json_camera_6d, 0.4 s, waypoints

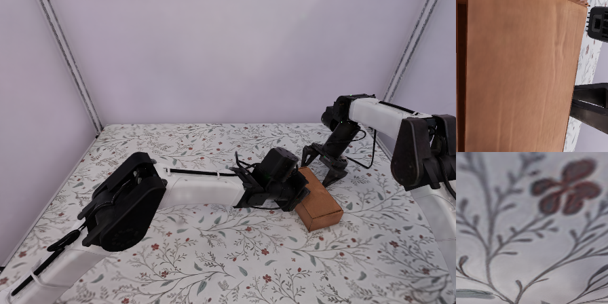R 270 75 759, -41 81 42, 41 57 -71, 94. L 220 108 673, 77 14 62, 44 -82 -37, 0. Camera 578, -2 -77 -64
{"right": {"position": [0.270, 0.075, 0.759], "rotation": [0.815, 0.123, 0.567, 0.409, 0.571, -0.712], "gripper": 0.094}, "left": {"position": [0.220, 0.108, 0.673], "rotation": [-0.459, -0.561, 0.689, 0.443, -0.817, -0.369], "gripper": 0.000}}

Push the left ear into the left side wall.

{"right": {"position": [0.273, 0.082, 0.758], "rotation": [0.824, 0.130, 0.551, 0.398, 0.559, -0.727], "gripper": 0.095}, "left": {"position": [0.218, 0.115, 0.677], "rotation": [-0.459, -0.560, 0.689, 0.457, -0.814, -0.357], "gripper": 0.000}}
